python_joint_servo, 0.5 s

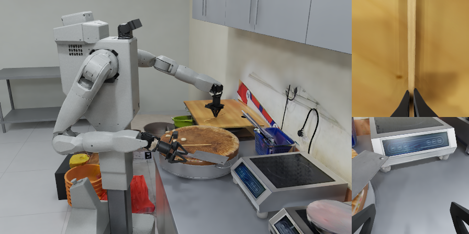R joints 32 -4 -4 127 -4 -27 1, 440 -250 199, 93 0 -37, 1 -100 2, 89. L joints 57 63 -78 -64 -21 -37 62, 595 565 131, -1 -3 -100, -77 64 -1, 5. Camera 563 -1684 935, -11 93 -34, 99 12 0
right.servo_j([0.557, -0.075, -0.063, 2.209, -0.072, -0.467, 0.010])
right.gripper.move(0.089)
left.servo_j([0.999, 1.092, -1.363, -1.113, -0.368, -0.640, 1.088])
left.gripper.move(0.005)

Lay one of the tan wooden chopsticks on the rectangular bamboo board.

left.servo_j([0.992, 1.072, -1.368, -1.083, -0.380, -0.648, 1.074])
left.gripper.move(0.019)
